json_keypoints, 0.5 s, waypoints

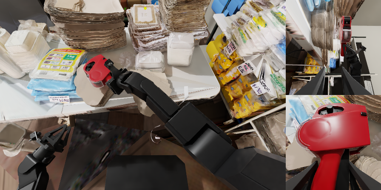R 577 171 161, 48 67 -57, 81 -58 1, 53. L 369 360 94, 87 -50 0, 0 1 100, 29. Base. Camera 219 26 648, 50 0 -87, -1 -100 0
{"right": {"points": [518.7, 90.8, 228.9, 546.8, 192.0, 160.3, 606.3, 149.6, 161.0]}, "left": {"points": [265.4, 420.1, 94.0, 369.3, 360.1, 118.6, 369.1, 359.6, 69.7]}, "base": [0.0, 0.0, 0.000]}

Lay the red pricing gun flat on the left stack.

{"right": {"points": [525.6, 139.0, 207.3, 557.2, 235.4, 137.9, 601.9, 205.8, 137.8]}, "left": {"points": [265.4, 420.1, 94.2, 369.3, 360.0, 119.4, 369.1, 359.7, 68.9]}, "base": [-0.2, 0.1, 0.000]}
